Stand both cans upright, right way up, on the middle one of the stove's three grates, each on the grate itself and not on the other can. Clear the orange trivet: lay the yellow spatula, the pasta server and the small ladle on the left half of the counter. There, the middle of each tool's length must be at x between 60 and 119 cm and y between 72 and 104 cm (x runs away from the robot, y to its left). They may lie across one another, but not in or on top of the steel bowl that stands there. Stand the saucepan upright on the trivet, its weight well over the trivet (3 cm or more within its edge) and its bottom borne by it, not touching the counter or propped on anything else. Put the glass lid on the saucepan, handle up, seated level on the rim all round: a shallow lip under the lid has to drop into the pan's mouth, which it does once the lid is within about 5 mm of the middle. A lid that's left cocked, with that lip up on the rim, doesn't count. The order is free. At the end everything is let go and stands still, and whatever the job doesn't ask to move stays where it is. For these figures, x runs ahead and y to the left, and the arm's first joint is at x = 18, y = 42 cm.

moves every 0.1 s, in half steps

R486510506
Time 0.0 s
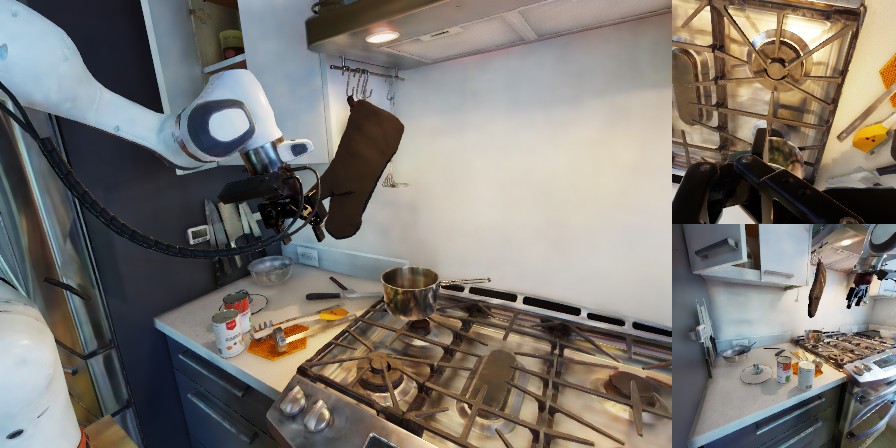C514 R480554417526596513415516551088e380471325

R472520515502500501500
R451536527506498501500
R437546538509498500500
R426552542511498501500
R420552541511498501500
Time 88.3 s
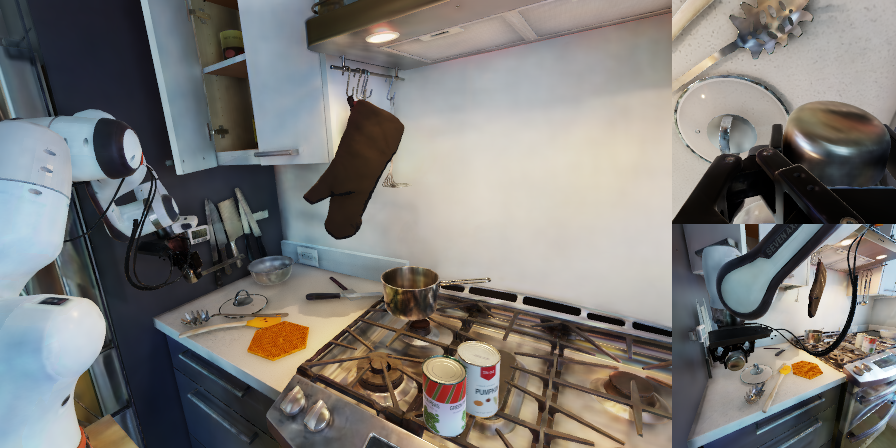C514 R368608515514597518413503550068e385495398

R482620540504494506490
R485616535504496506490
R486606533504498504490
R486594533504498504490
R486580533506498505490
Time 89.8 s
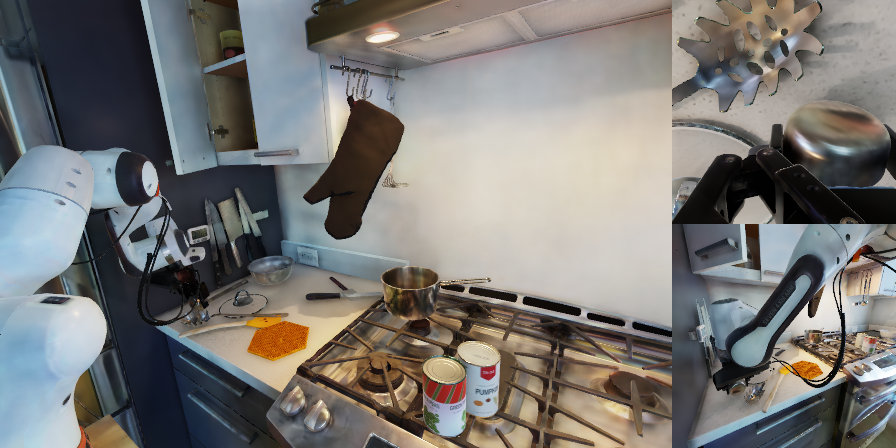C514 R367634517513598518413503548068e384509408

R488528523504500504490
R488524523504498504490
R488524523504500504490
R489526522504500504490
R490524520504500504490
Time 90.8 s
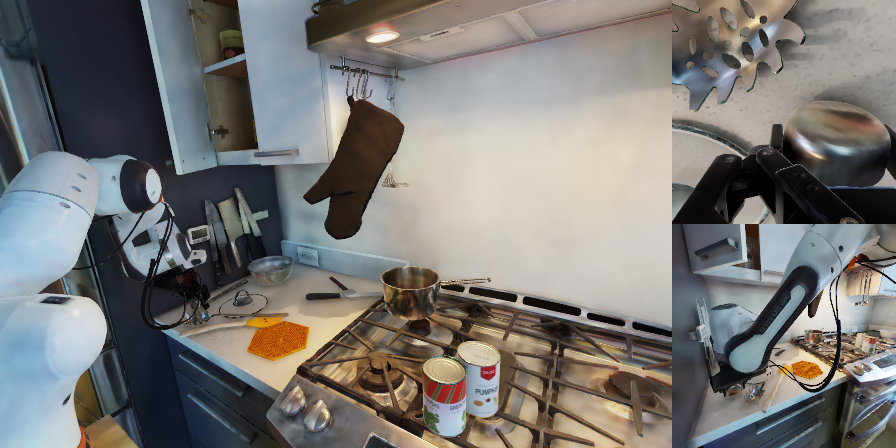C514 R366637521511597520412500548068e384513410

R498502495
R498502495
R498502495
R498502495
R498502495
R498502495
R500502496
R500502496
R500502496
R500502496
R500502496500500500517
R500502496500500500517
R500502496500500500517
R499500497500500500511
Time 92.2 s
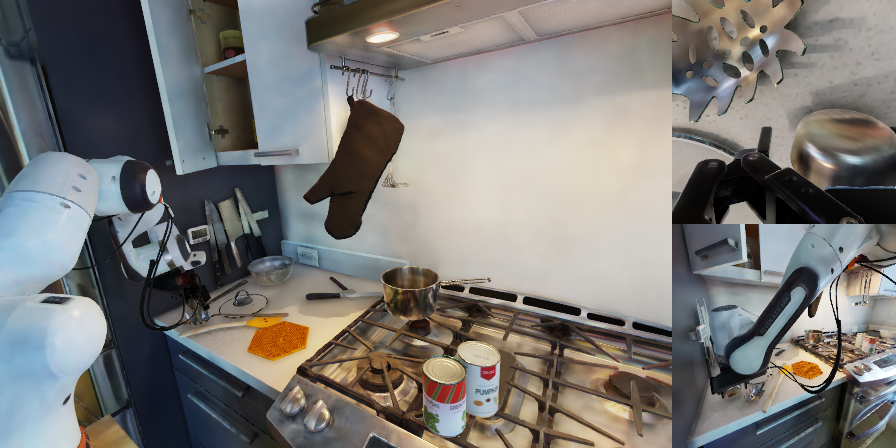C514 R366639520511597519412500548083e384513410

R503494504
R504490504
R504490504
R503490504
R502490501
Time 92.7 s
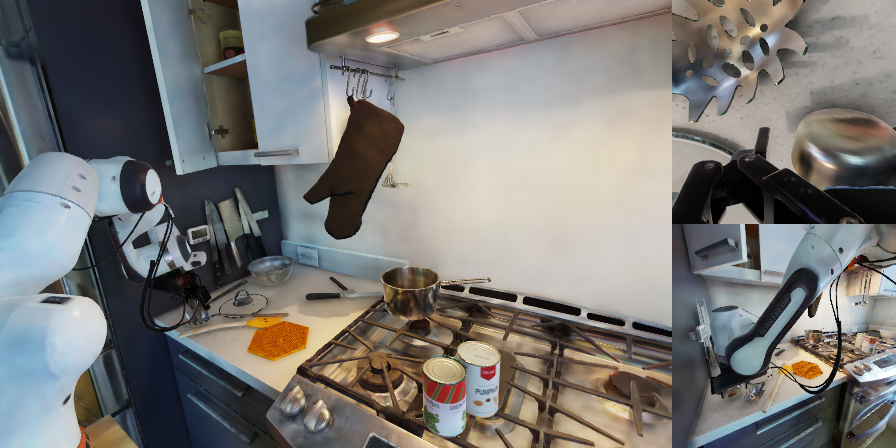C514 R366639520511597520413500548085e384513411

R500492500
R500492500
R501496498
R497458492
R495420487
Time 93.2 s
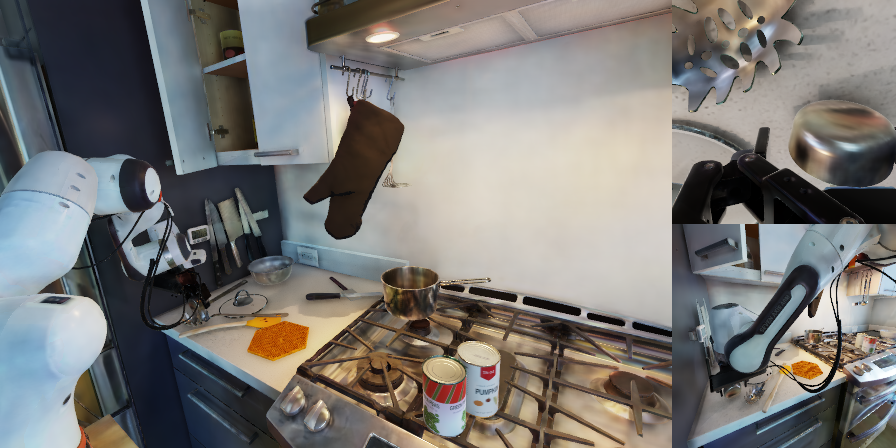C514 R366636521511597522413499549085e384511409

R501384471
R505364453
R526392430496502498500
R547428414498504499500
R564464402498506499500
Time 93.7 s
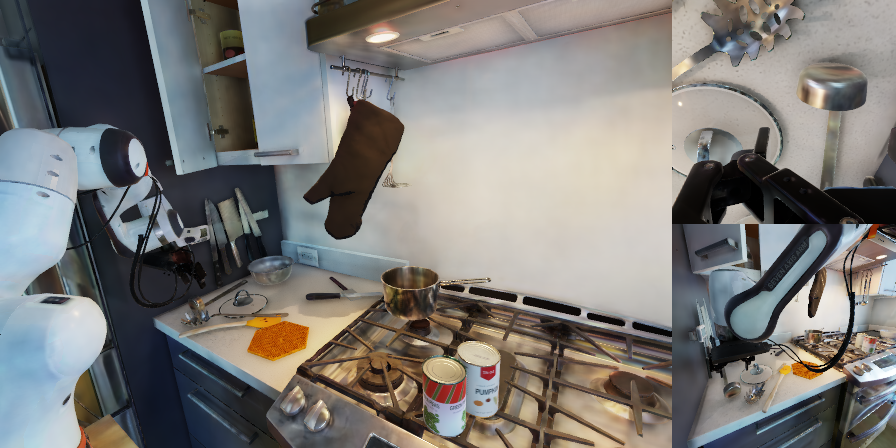C514 R369616516512596523414499551085e385498400

R575486403500508500495
R576492408503508499495
R576492413505508498500
R576490415507508499500
R577488417508508497500
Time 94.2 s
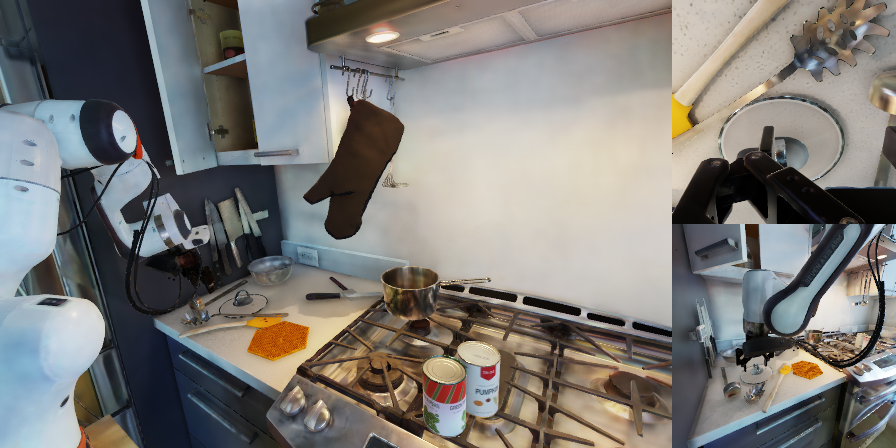C514 R383614503514596524418498557079e389488391

R576486419508506497500
R577484422508506497500
R577484424508506497500
R577484426508508497500
R577484429508508497494
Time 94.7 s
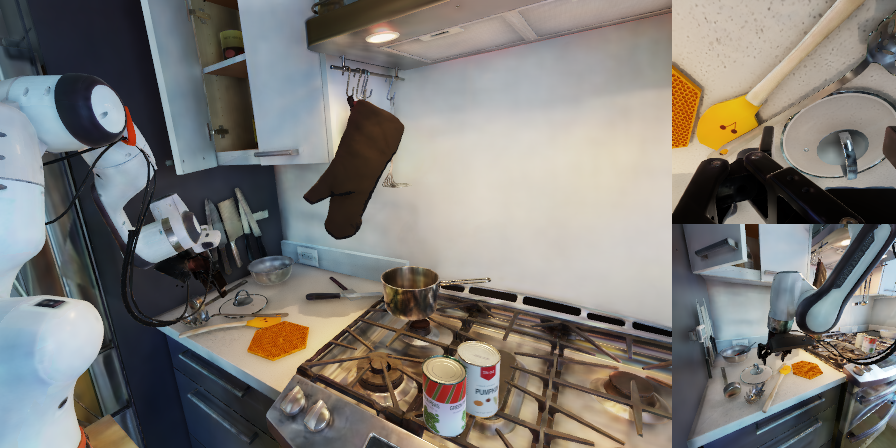C514 R398612490517595527422497562079e392481381

R576484433508506497494
R577484435509506495495
R578486438509506495500
R579486439509506495500
R578486441508506497500
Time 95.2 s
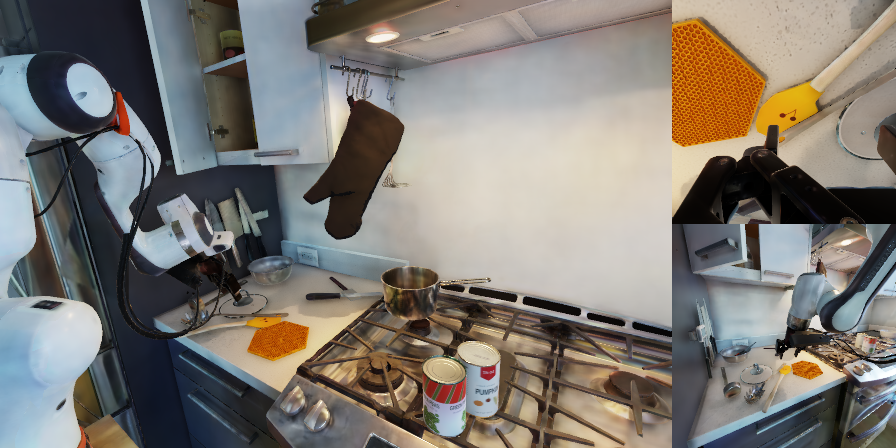C514 R414610480521593530426495567073e395477374

R581486444506506496500
R582484447506508496500
R580484450506506496500
R581484453509506495494
R582486456509506495494
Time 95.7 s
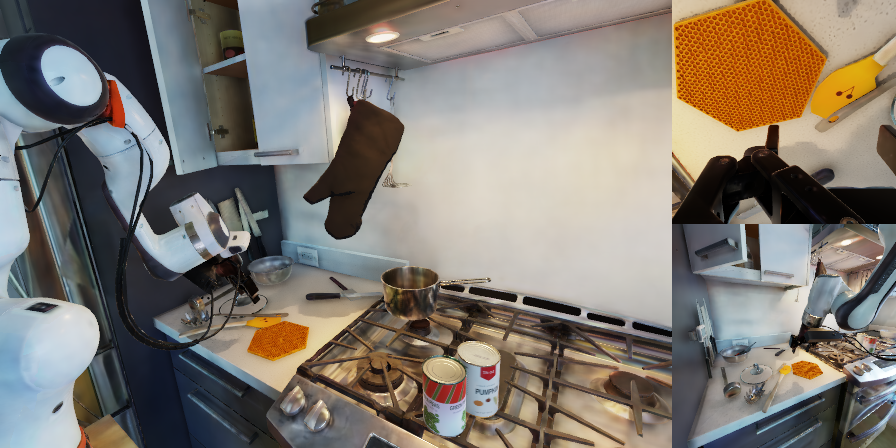C514 R430608471525592532430494571070e399475368

R584486457509506495494
R583488458506506496500
R584488461506506496500
R585486464507506495500
R586486466507504495500
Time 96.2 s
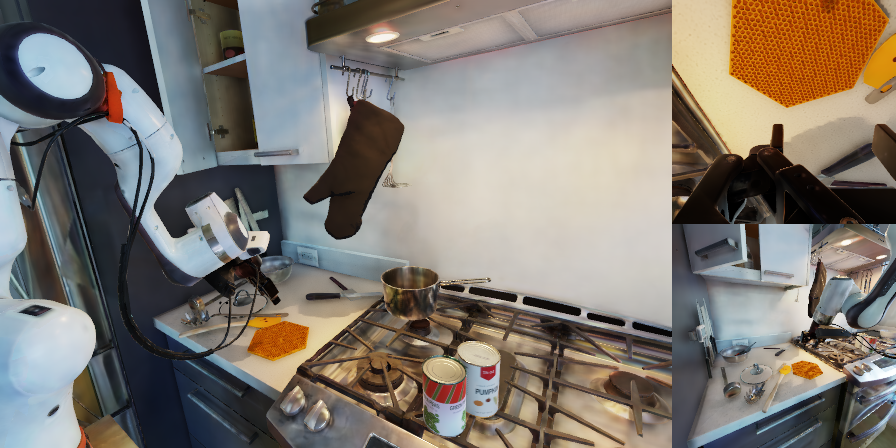C514 R448606464529590534435492576067e402474364

R587488467507506495500
R588488470507506495500
R589488473507506495494
R591490478505504494494
R594490482505504494495
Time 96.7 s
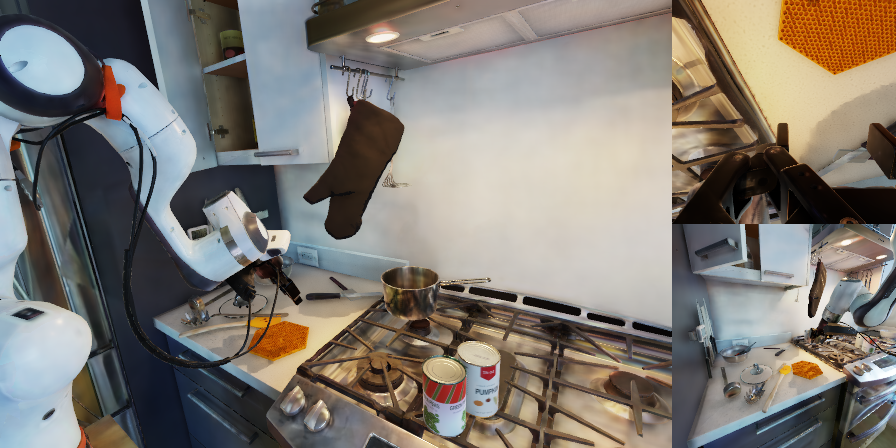C514 R464603457533587535441490580061e405474362

R597492488505504494500
R602494492504502493500
R605498496504502493500
R607500499504502493495
R606502503504502493495
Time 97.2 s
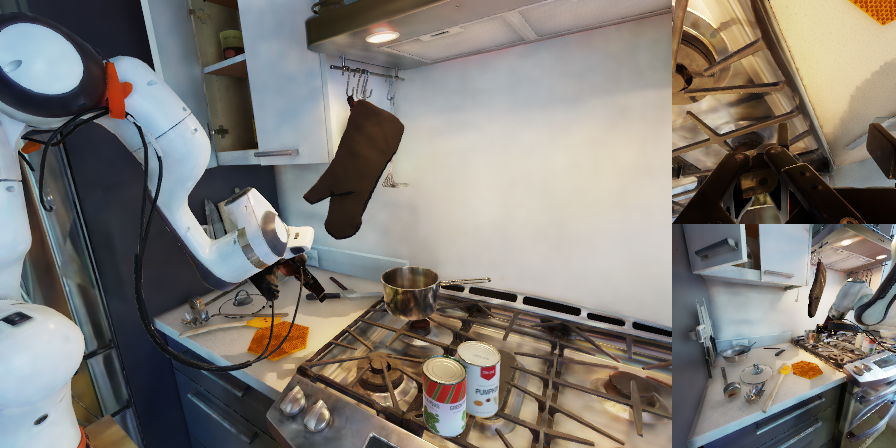C514 R482600452538585536447488584058e409475362

R606504508502502492500
R604504511502500492500
R605504514502500492500
R607504515504502493500
R608506516504502493500
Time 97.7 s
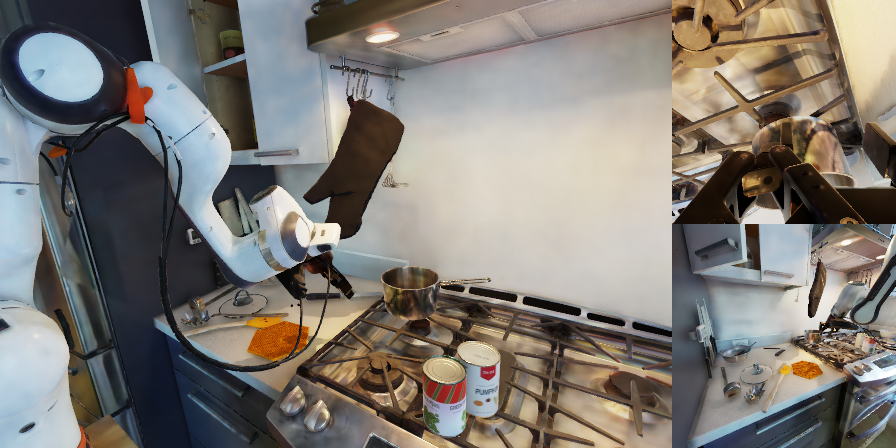C514 R501598450543583536452488587056e415478365

R607506517504502493500
R608506520504502493500
R609506523504500493494
R610506525504500493494
R610506525504502493495
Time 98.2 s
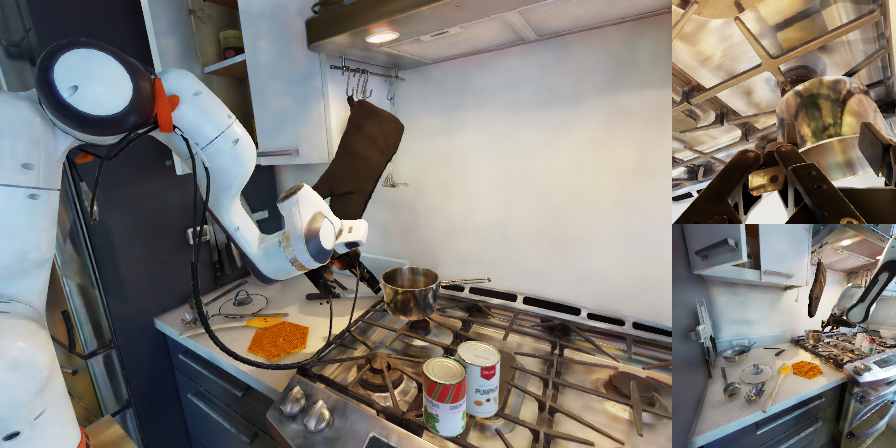C514 R519596450548580535456487589049e423482367

R612506526504502493500
R610506530503502495500
R606508530503502495500
R583512526
R573514525
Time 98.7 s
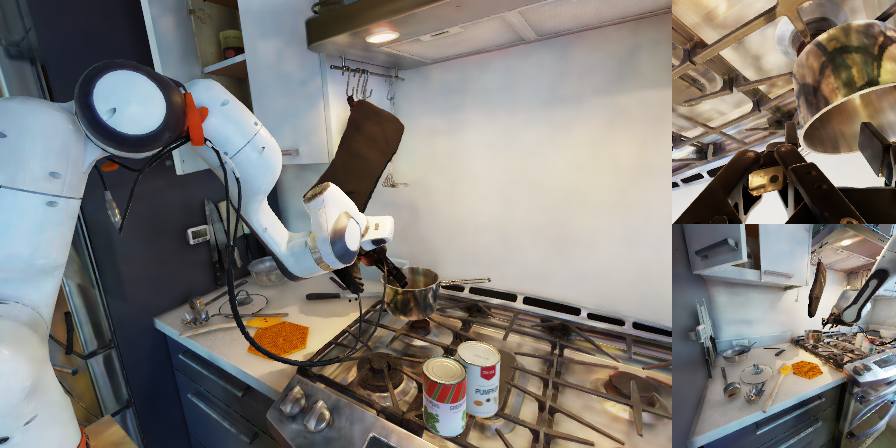C514 R536595452553577536460485590049e431487369

R563514522496500498500
R558512522
R555512520496500498500
R547512519
R541514516
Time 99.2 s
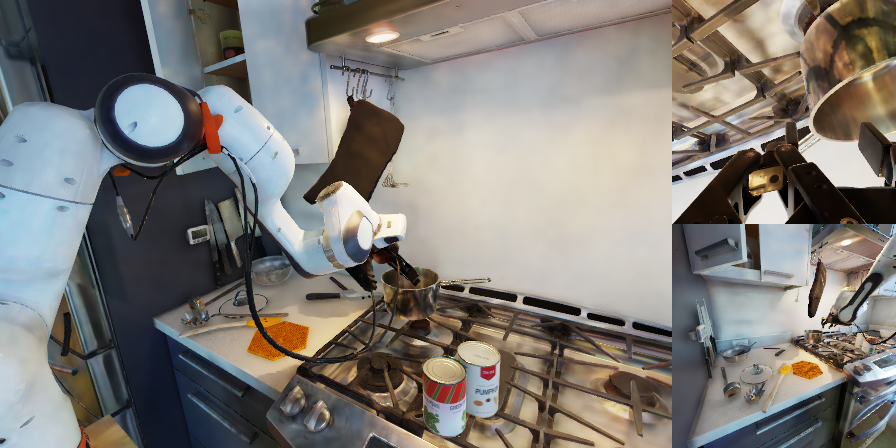C514 R543594453554576535462485591049e435490370

R538514514498498499500
R536514513
R533514514
R531514513
R527514513
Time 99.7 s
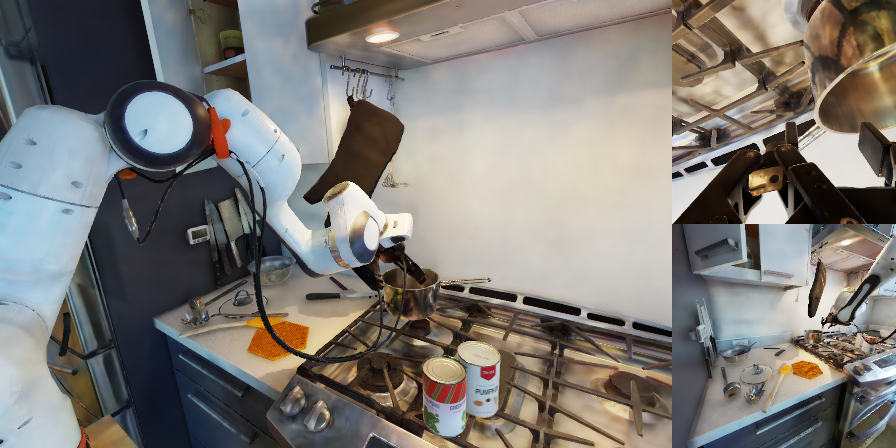C514 R547594454555575536462485591049e437492371

R522514511
R517514511
R513514511
R511514510
R511514510
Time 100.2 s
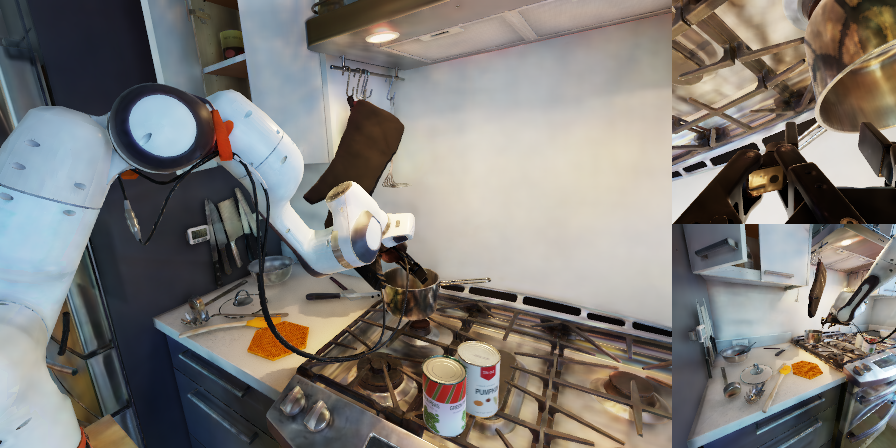C514 R548594454555576535462485591049e438493371

R512512508
R509510504
R505506503
hold
hold
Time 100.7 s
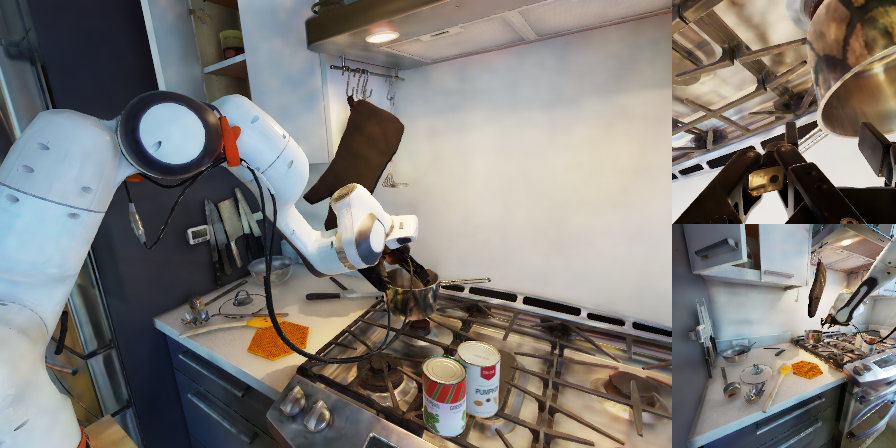C514 R550596455554576535461486591049e440495371

hold
R496498498
R497498496
R497498496
R497498496
R497498496
R497498496
R497498496
R497498496
R497498496
R497498496
R497498496
R497498496
R497498496
R512520508
R523540516
R526542520
R535550528
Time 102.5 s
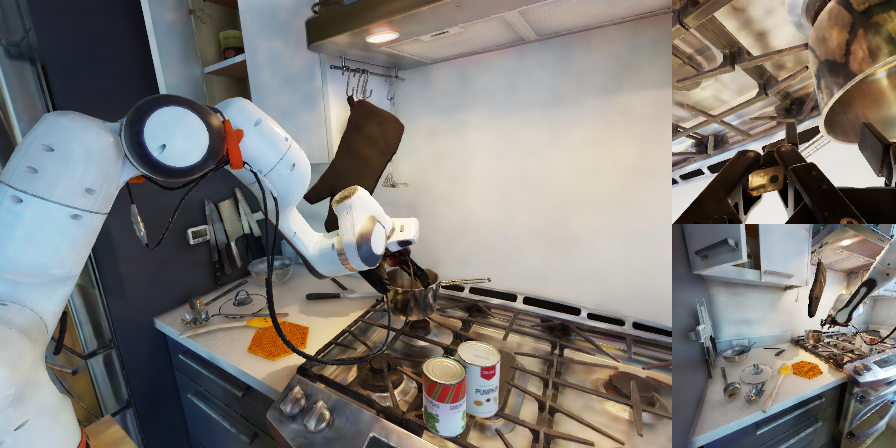C514 R550599455553577535461486591049e441496372

R540550531
R543548535
R541542534
R537538534
R533532532
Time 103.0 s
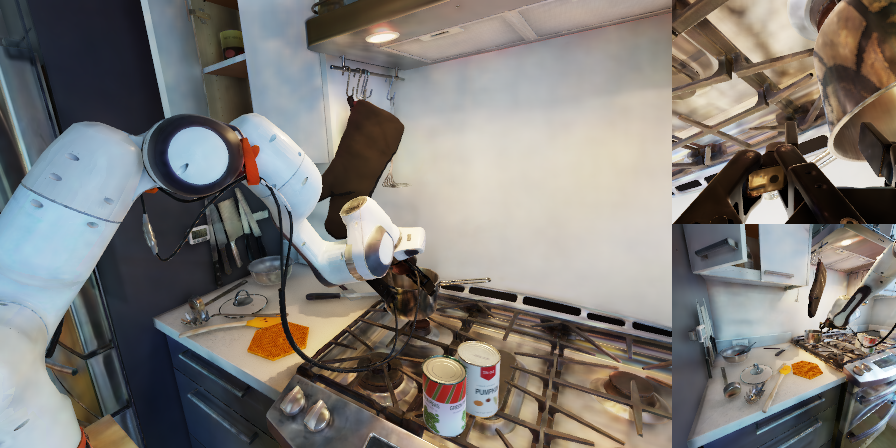C514 R554605457553577535461486591049e445502374

R530528530
R528526529
R526526528
R524526528
R522522524
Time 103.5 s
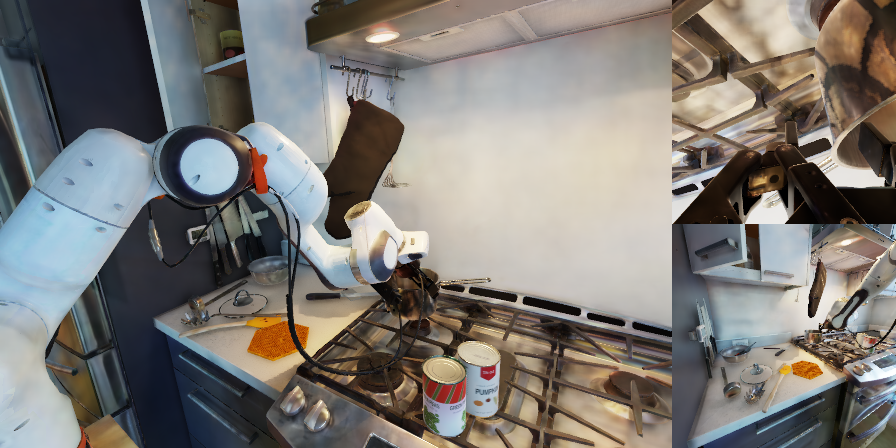C514 R557608459553577535461486591049e447505375

R518518522
R516514521
R514512520
R514512518
R514512518
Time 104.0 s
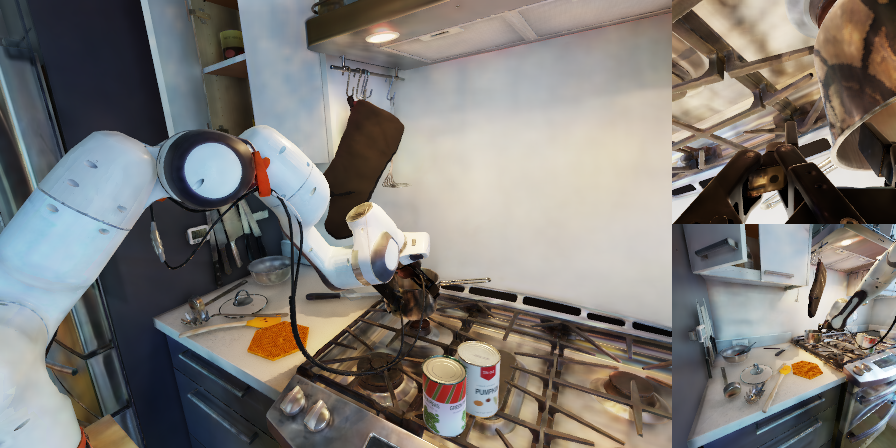C514 R558609460554577535461486591049e448507376

R511512514
R508510511
R506504505
R504500502
R503496499
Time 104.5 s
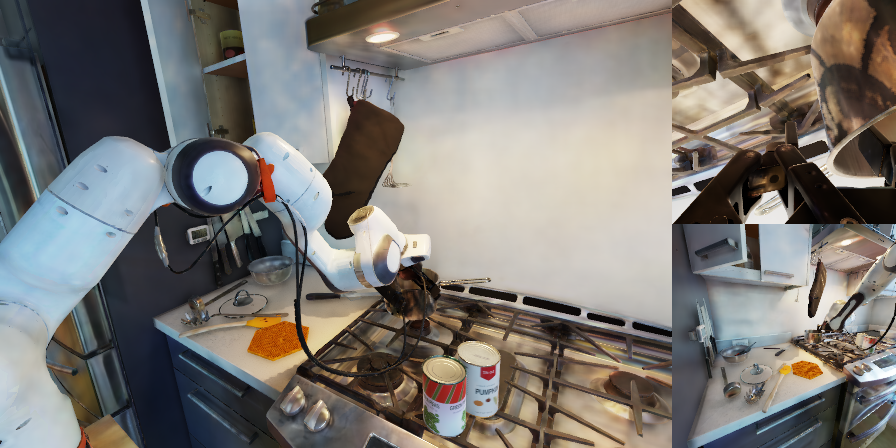C514 R559610462554576535461486591049e449509378

R499496497
R499498497
R496498498
R496498498
R496498498
R496498498
R496498498
R496498498
R496498498
R496498498
R496498498
R496498498
R496498498
R496498498
R496498498500502500460
R496498498500502500460
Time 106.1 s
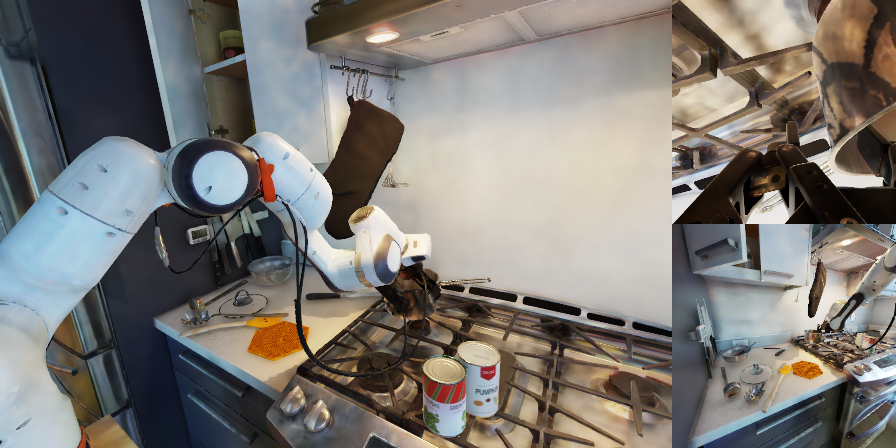C514 R559610462554576535461486591043e449509378

R496498498500502500460
R496500498500500500463
R498500499500500500472
R498500499501500498481
R500500500501500498490
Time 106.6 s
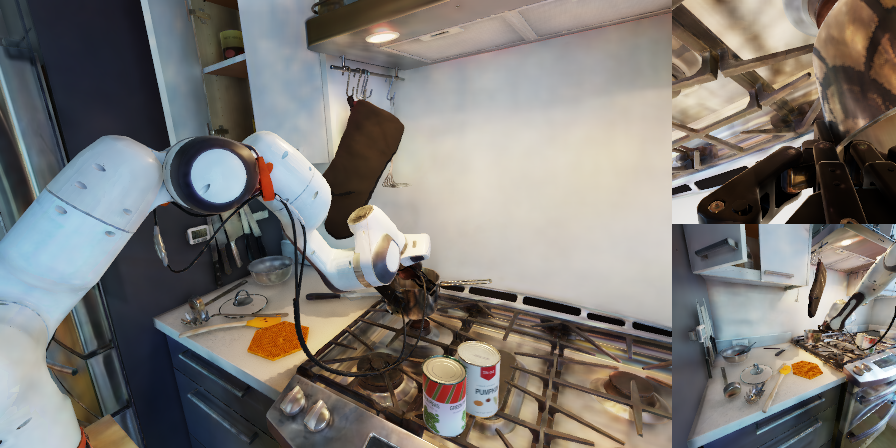C514 R559610462554576535461486591007e449509378

R502500501500502500494
R502500501500502500494
R502500501500500500494
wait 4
R502492501
R502482501
R489442495500496500494
R478400491500490500494
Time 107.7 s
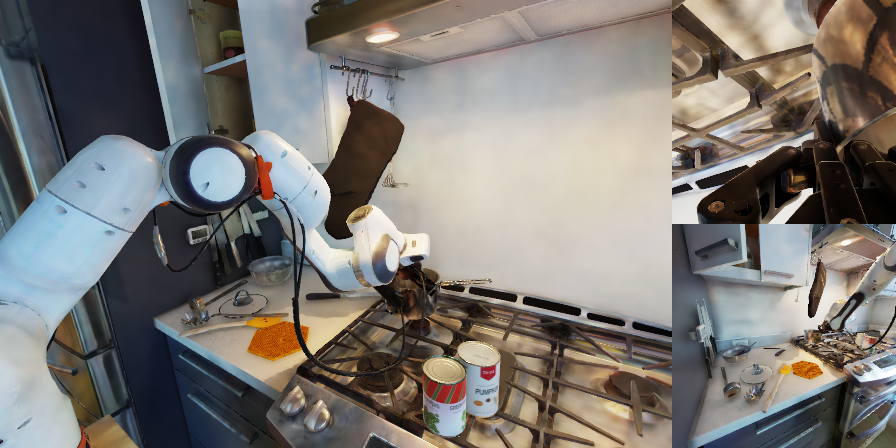C514 R558609462554576535460486591007e448507377

R451394482500480500494
R428398474501472498494
R413418468501466498494
R401442467499462497494
R396456471502460496494
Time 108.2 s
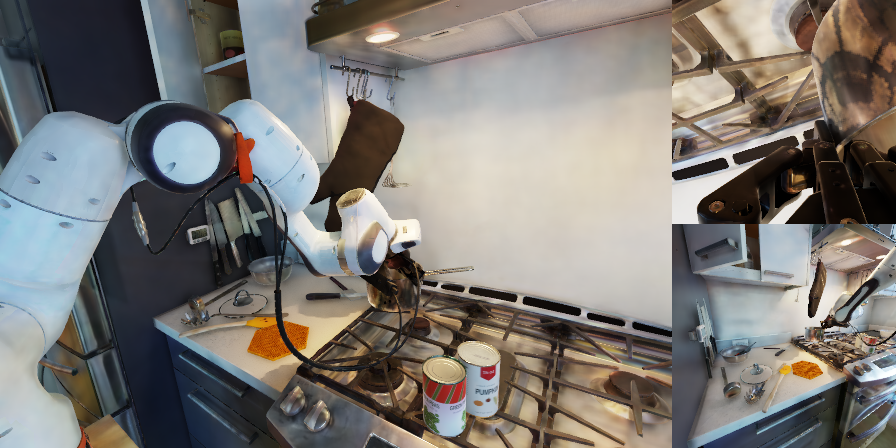C514 R545600458546578543446486583007e446497364

R395462477503458495494
R397462483504458493494
R402460487506458492494
R406458492506458492494
R410456498507458490494
